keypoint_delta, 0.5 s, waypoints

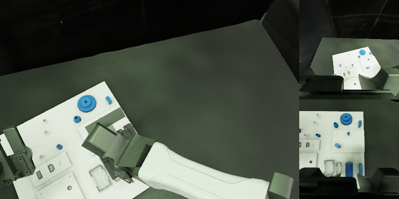R -64 681 137, -23 91 36, 84 0 54, 56. L -295 524 111, -20 67 71, 96 0 27, 74. Camera 754, 0 90 43, 100 0 0

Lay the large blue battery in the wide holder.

R500511500506501498499501493 L500500500
